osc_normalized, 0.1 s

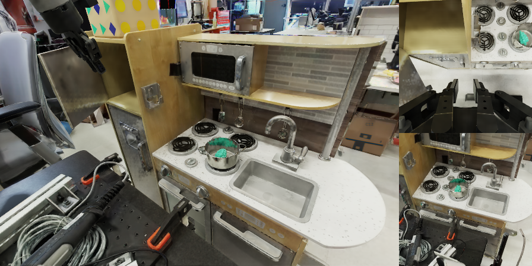R 437 278 454, 33 6 -94, 5 -100 -5, 25. Camera 196 -323 578, 62 57 -54, 65 -76 -5

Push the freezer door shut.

[-0.055, 0.095, 0.090, 0.021, 0.059, 0.010, 0.69]
